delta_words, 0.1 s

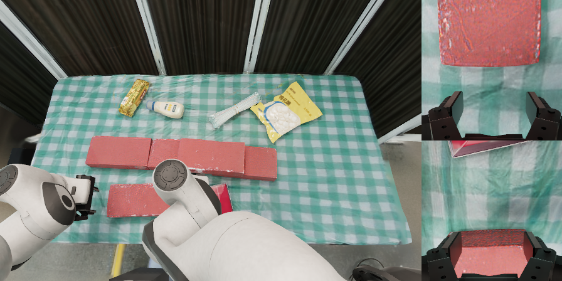R -119 794 118, -8 100 0, 3 0 -100, 59. L -410 793 112, 8 100 1, 2 1 -100, 59. Camera 881, -2 92 38, 100 2 0

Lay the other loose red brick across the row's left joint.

R left 7 down 54 away 9 tipaway 0 open 1 L right 9 down 52 away 4 tipnear 1 ccw 1 open 1
